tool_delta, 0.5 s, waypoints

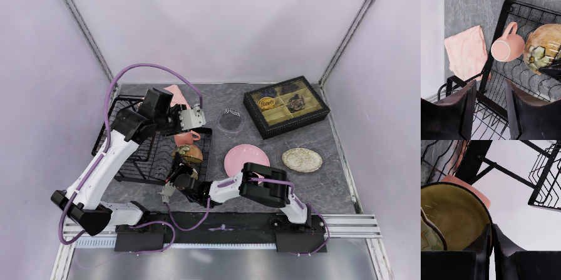R -154 839 405, -56 23 80, -45 -89 -6, 4. L -135 663 452, 40 74 54, 17 52 -83, 35. Camera 969, -2 87 50, 100 2 0

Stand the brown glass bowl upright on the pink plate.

R487527487491492492496 L500500500500500500501
